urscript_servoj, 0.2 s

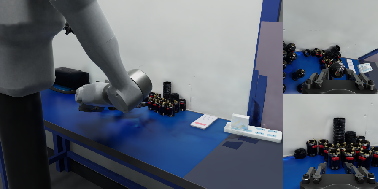R joints -39 73 -43 78 45 14 74, 560 -83 40, 91 -26 -31, -27 -96 0, 41. L joints 10 -25 30 -109 -123 34 -18, 511 95 287, 47 -68 -56, -25 -71 66, 38. Camera -461 -743 475, 79 52 -31, 55 -83 0
servoj([-0.6737, 1.2740, -0.7431, 1.3608, 0.7940, 0.2475, 1.2875]) # right
rq_move(139) # right
servoj([0.1762, -0.4410, 0.5262, -1.9067, -2.1405, 0.5867, -0.3145]) # left
rq_move(145) # left

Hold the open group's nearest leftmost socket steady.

servoj([-0.6704, 1.2769, -0.7381, 1.3469, 0.7977, 0.2532, 1.2754]) # right
rq_move(140) # right
servoj([0.1747, -0.4403, 0.5281, -1.9067, -2.1409, 0.5858, -0.3138]) # left
rq_move(176) # left
